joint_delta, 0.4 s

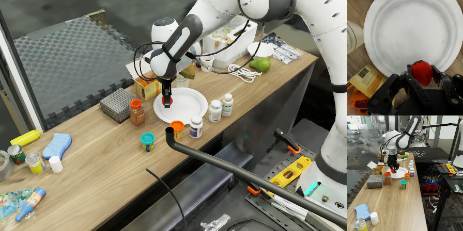R joints 7 44 -2 -106 2 148 -47, 627 58 53, -2 -1 -100, -76 64 1, 39. Camera -88 680 912, 52 -48 -70, -68 -73 0

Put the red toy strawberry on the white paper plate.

R494537504507503540495461
